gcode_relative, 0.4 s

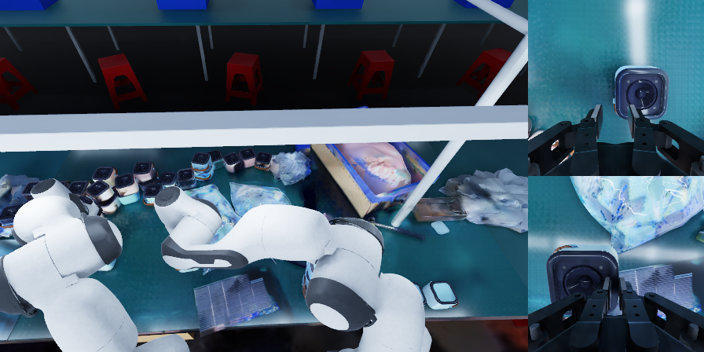R 365 225 232, 2 -3 -100, 9 -99 3, 9. L 482 660 139, 0 -1 -100, -100 8 0, 30. Camera -61 11 1114, 65 -4 -76, -5 -100 1

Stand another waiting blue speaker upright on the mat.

T1 G91 G1 X0.0 Y0.0 Z0.0 A0.2 B-0.2 C0.3 S0.0
T2 G91 G1 X0.0 Y0.0 Z0.0 A0.0 B0.0 C0.0 S30.0
